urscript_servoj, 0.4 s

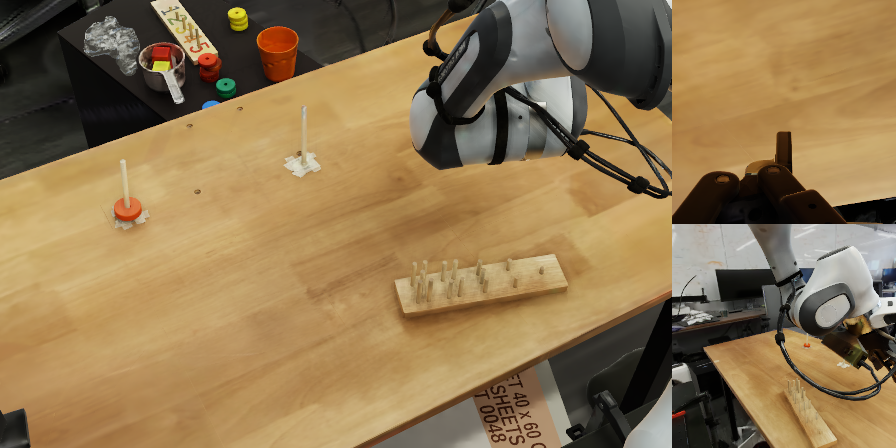R joints -5 30 -7 -127 10 188 0, 646 -154 96, 48 -15 -87, 33 95 1, 56. Camera -156 437 1003, 59 -28 -76, -44 -90 0
servoj([-0.0829, 0.5232, -0.1137, -2.2237, 0.1661, 3.2742, -0.0064])
rq_move(85)

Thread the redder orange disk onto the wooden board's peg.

servoj([-0.2014, 0.5218, -0.0947, -2.2087, 0.1520, 3.2576, -0.0348])
rq_move(86)
